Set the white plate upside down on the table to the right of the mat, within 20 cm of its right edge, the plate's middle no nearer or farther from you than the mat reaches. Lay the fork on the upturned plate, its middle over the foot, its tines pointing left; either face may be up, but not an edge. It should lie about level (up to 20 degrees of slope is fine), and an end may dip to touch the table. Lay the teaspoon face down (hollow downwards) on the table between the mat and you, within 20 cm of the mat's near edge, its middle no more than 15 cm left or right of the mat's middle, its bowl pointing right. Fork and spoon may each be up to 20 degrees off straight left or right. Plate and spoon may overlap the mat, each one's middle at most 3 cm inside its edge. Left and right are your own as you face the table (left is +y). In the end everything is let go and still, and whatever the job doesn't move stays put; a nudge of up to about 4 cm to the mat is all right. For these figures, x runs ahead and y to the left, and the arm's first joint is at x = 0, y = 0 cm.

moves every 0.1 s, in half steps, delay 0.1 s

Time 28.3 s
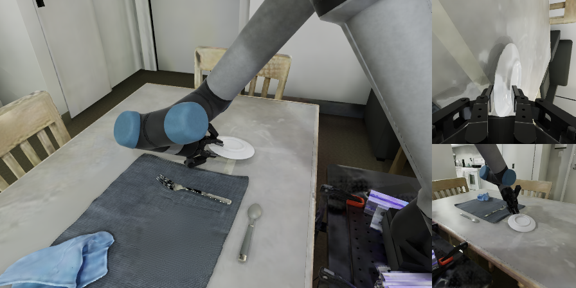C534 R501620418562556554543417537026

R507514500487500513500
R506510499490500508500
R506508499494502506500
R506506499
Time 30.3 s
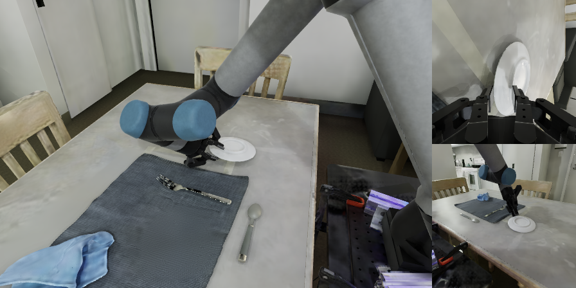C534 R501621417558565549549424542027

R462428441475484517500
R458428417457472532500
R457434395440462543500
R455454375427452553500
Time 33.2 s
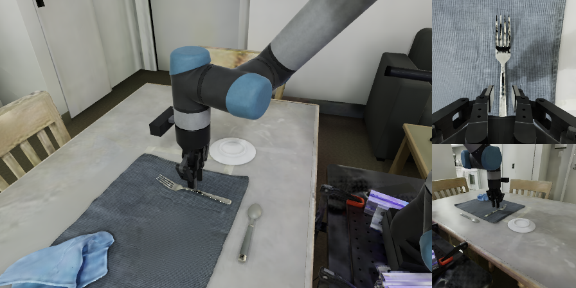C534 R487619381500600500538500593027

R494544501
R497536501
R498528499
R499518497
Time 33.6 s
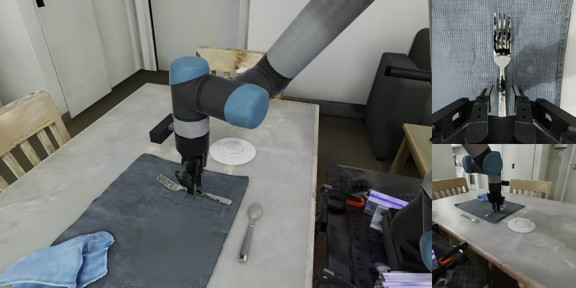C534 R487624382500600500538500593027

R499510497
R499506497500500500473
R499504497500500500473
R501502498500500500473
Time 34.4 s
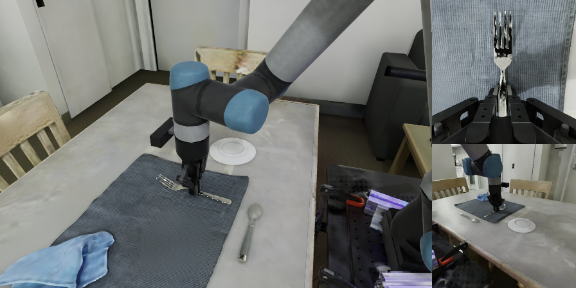C534 R487626381500600500538500593009

R500478500500500500491
R500454500
R499432502
R496428502
R496430502
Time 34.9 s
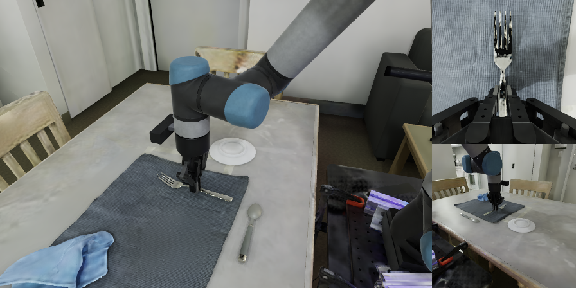C534 R487623381500600500538500593009

R496446502
R496462502
R495476504
R495484504
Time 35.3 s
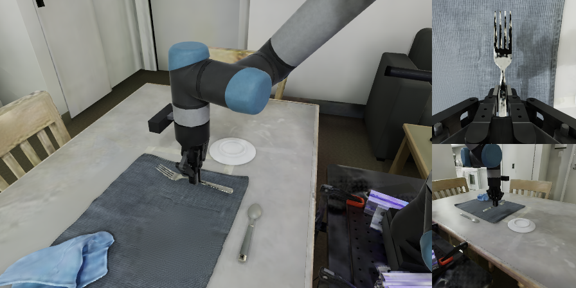C534 R487616381500600500538500593009

R495488504
R495490504
R498494503
R498498503
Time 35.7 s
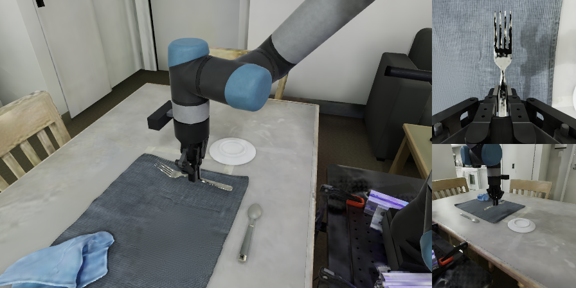C534 R487614381500600500538500593009

hold
hold
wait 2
R506502509500490500491
R512500519498482499491
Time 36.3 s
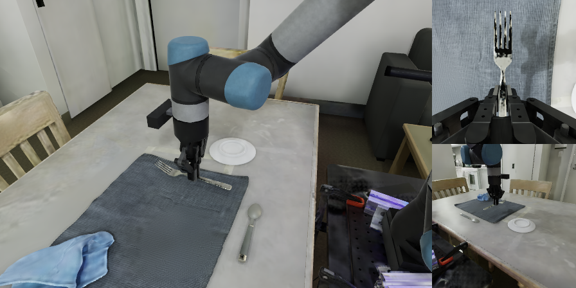C534 R487614382500600500538500593009

R527496543498456499491
R540494565498434499491
R556490592500406500491
R569490612500386500491
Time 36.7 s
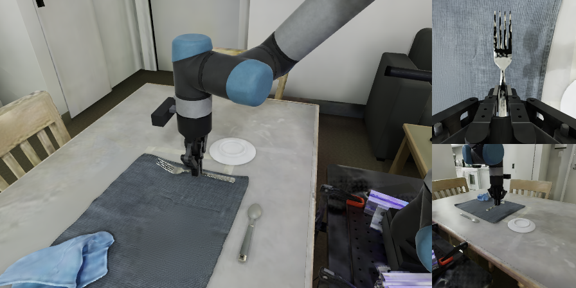C534 R489613386500600500523500597009

R577492626500372500491
R583496635501362498491
R586500639501358498491
R589506641501354498491
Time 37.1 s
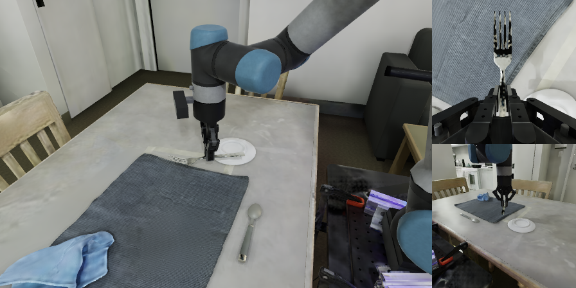C534 R497612401500600500473500596009

R586512641500356500491
R586518641498358499491
R575526625498374499491
R566532610498390499491
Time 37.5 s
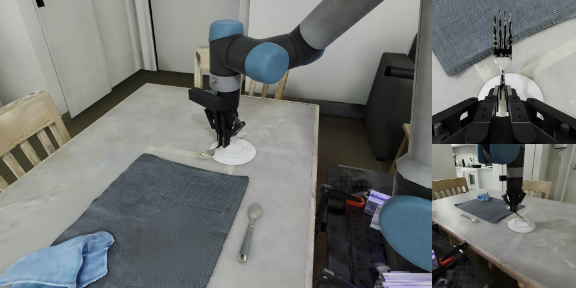C534 R506613417500600500426500567009

R549532580500418500491
R533530553500446500491
R519522531500468500491
R509514515500484500491
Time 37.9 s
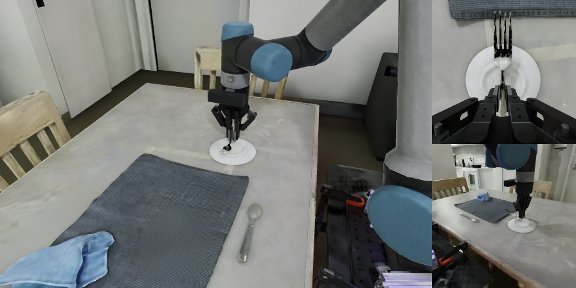C534 R513616427500600500407500537009

R505508508500492500491
R502506504
R502504501
hold
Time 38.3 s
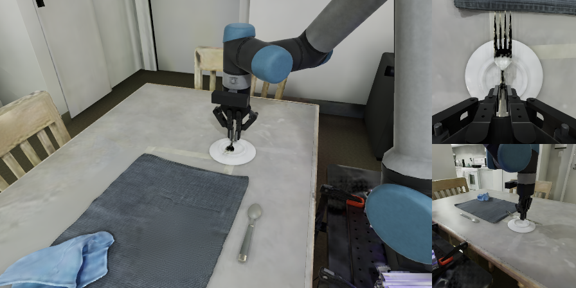C534 R514618429500600500405500530009

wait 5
R499506497
R498512496
R496522495
R496530495
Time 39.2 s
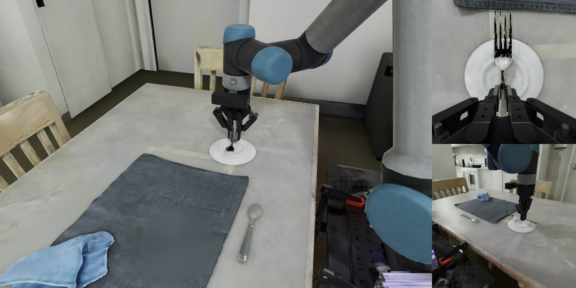C534 R514618429500600500405500530009

R496528495
R496524495
R498516496498500499521
R498510496498500499521
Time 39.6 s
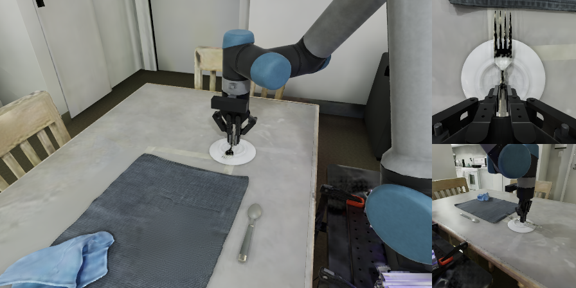C534 R513622429500600500405500530009

R499504497498500499521
R499502497500500500521
R498492499500500500516
R498484499
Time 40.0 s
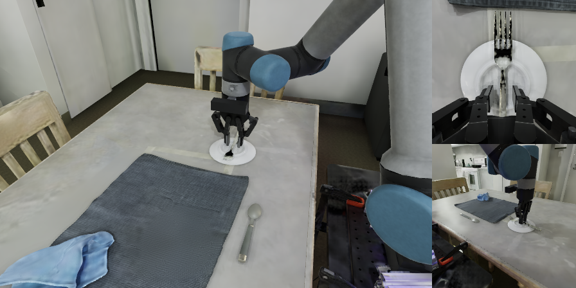C534 R513622429500600500405500530029

R498460499497500501505
R498436499494500499505
R497400501484500499521
R497372501477500500522
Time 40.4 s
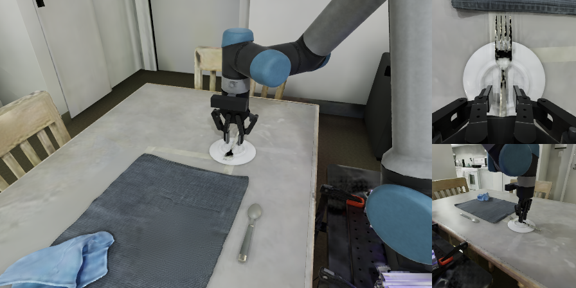C534 R513619428501600498405501530031

R498348499466500498536
R499330497459500498533
R501330498456500498540
R501336498456500498534
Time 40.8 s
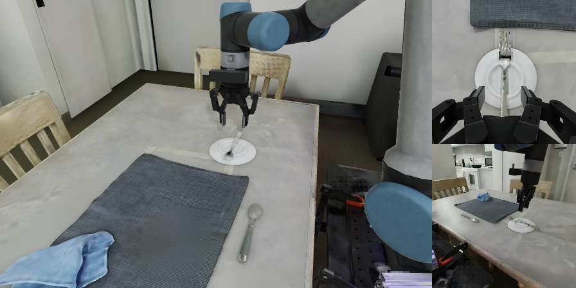C534 R513604428502599485405506530056

R501364498463500498525
R501390498471500498517
R501424498481500500509
R500452500488500500500
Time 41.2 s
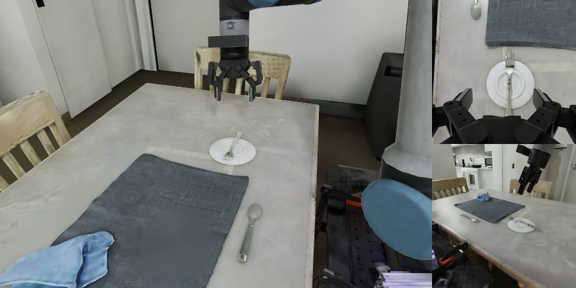C534 R513587428503595469405512528084

R502472501
R502484501
R501490503
R501494503
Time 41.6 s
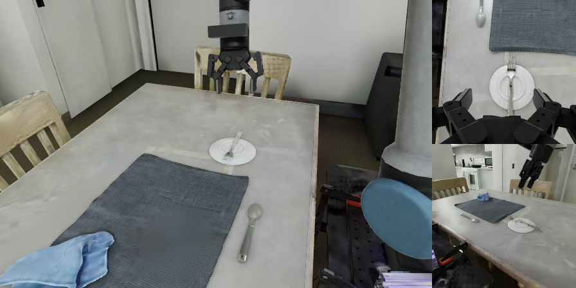C534 R513583427503594465405513528085

R501496503
hold
hold
hold
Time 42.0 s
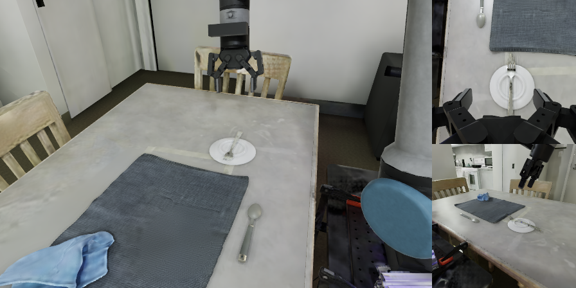C534 R513582428503594465405513528085

hold
hold
hold
hold
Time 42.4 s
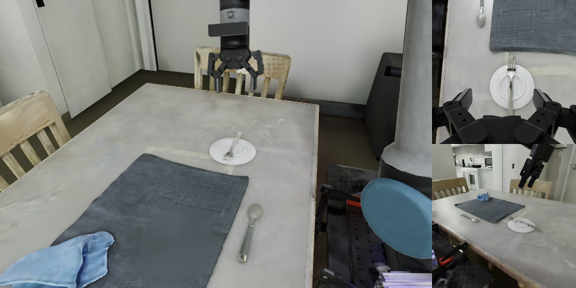C534 R513582428503594465405513528085

hold
hold
hold
hold
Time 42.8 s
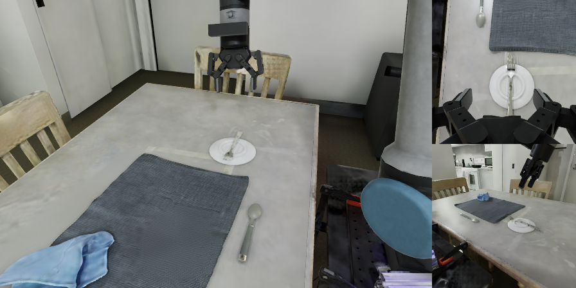C534 R513582428503594465405513528085

hold
hold
hold
hold
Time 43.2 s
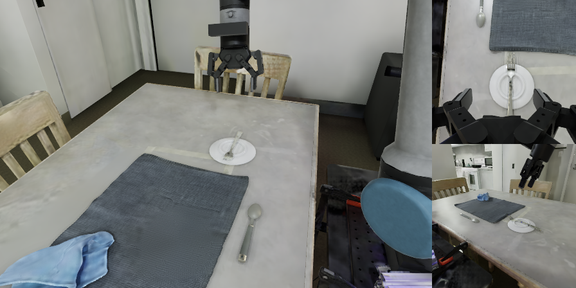C534 R513582428503594466405513528085

done
